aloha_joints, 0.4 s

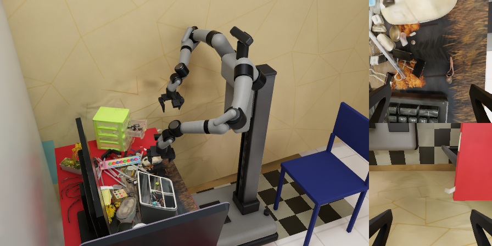R joints -55 73 -75 -141 -6 58 -58, 307 -186 179, 1 -1 -100, 100 -1 1, 89. L joints -45 43 -60 -94 -9 27 -60, 474 129 87, 3 -21 -98, -99 12 -6, 89. Camera 845 1494 1289, -29 -77 -56, -94 35 0
[-0.789, 0.742, -1.040, -1.643, -0.158, 0.465, -1.044, 0.99, -0.960, 1.281, -1.300, -2.464, -0.110, 1.014, -1.008, 0.99]

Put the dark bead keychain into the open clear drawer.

[-0.887, 0.713, -1.218, -1.605, -0.180, 0.563, -1.028, 0.99, -0.960, 1.281, -1.300, -2.464, -0.110, 1.014, -1.008, 1.00]
